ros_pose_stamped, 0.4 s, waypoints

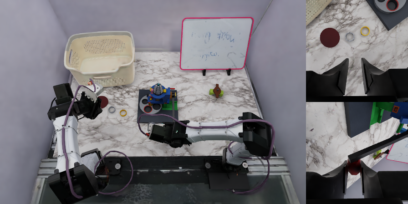R 170 -80 100, 63 -3 -78, 78 -1 63, 24. L 234 298 175, 59 -45 -67, -61 -80 0, 29. Camera -168 55 940, 49 -1 -87, -1 -100 1
right_pose: {position: {x: 0.1705, y: -0.0799, z: 0.0998}, orientation: {x: 0.675, y: 0.658, z: 0.227, w: 0.246}}
right_gripper: {position: 0.0240}
left_pose: {position: {x: 0.2343, y: 0.2981, z: 0.1749}, orientation: {x: 0.866, y: -0.293, z: 0.385, w: 0.129}}
left_gripper: {position: 0.0287}

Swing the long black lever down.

right_pose: {position: {x: 0.1816, y: -0.0788, z: 0.0664}, orientation: {x: 0.676, y: 0.653, z: 0.234, w: 0.248}}
right_gripper: {position: 0.0000}
left_pose: {position: {x: 0.2343, y: 0.2983, z: 0.1751}, orientation: {x: 0.865, y: -0.293, z: 0.385, w: 0.129}}
left_gripper: {position: 0.0288}
